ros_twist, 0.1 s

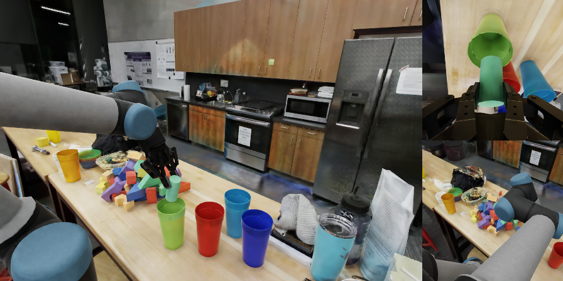R 306 -36 237, 0 -50 -86, 100 -1 0, 31. Camera -145 -393 562, 84 42 -33, 46 -89 2

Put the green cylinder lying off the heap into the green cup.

twist: {linear: {x: -0.003, y: -0.002, z: -0.034}, angular: {x: 0.00, y: 0.00, z: 0.00}}
gripper: {position: 0.000}
